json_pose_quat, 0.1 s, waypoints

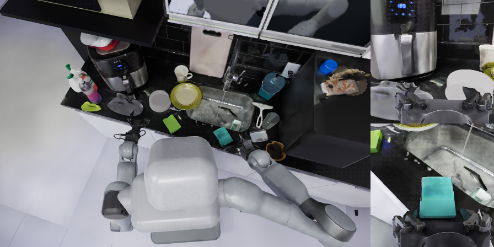R 311 -317 56, 55 25 -80, 42 -91 0, 89. L 532 216 105, 95 -13 -27, -13 -99 0, 89. Camera -40 -47 1248, 38 -1 -92, -6 -100 -2
{"right": {"position": [0.311, -0.317, 0.056], "rotation": [0.067, -0.926, -0.202, -0.311], "gripper": 0.089}, "left": {"position": [0.532, 0.216, 0.105], "rotation": [0.042, 0.796, -0.051, 0.602], "gripper": 0.089}}

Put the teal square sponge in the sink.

{"right": {"position": [0.316, -0.314, 0.054], "rotation": [0.066, -0.928, -0.210, -0.301]}}
